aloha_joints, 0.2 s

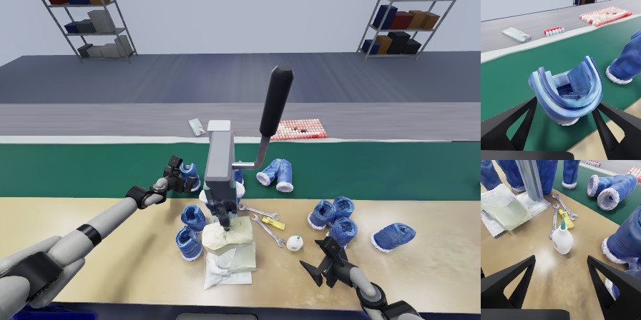R joints -51 67 -108 -63 73 -48 -33, 345 -379 71, 58 58 -58, 71 -70 0, 88. L joints -34 16 -39 -58 37 14 -6, 650 96 75, 74 -38 -55, -46 -89 1, 89. Camera 172 -161 739, 65 3 -76, 2 -100 -2
[-0.599, 0.287, -0.689, -1.016, 0.642, 0.244, -0.106, 0.99, -0.892, 1.174, -1.893, -1.106, 1.267, -0.832, -0.571, 0.98]

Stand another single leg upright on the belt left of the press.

[-0.593, 0.376, -0.731, -1.143, 0.710, 0.269, -0.060, 1.00, -0.892, 1.174, -1.893, -1.106, 1.267, -0.832, -0.571, 1.00]
